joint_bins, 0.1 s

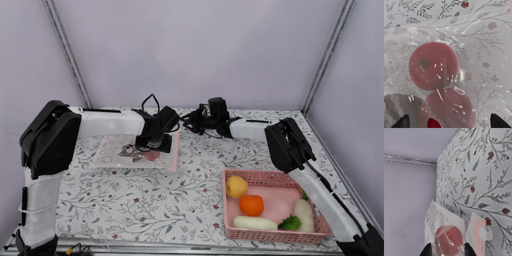R joints 33 156 125 11 -30 70, 546 61 92, 41 86 -29, 4 -34 -94, 30. L joints -39 119 86 -37 -31 -31, 410 174 84, 57 21 -79, 1 -97 -25, 80. Camera -181 6 668, 76 2 -64, 2 -100 -1

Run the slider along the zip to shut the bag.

129 135 140 122 128 128 86 128 128 129 127 127 128 229
